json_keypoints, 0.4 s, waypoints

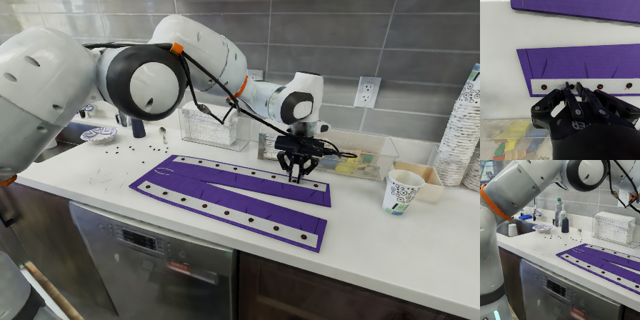R 719 -246 23, -1 -1 -100, -19 98 0, 24. Camera 28 -467 481, 74 47 -49, 55 -84 1
{"arm": {"points": [719.8, -245.5, 142.5, 723.4, -267.8, 22.6, 714.9, -224.5, 22.4]}}

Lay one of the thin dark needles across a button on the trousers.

{"arm": {"points": [721.1, -246.5, 141.7, 724.8, -268.8, 21.9, 716.4, -225.7, 21.6]}}
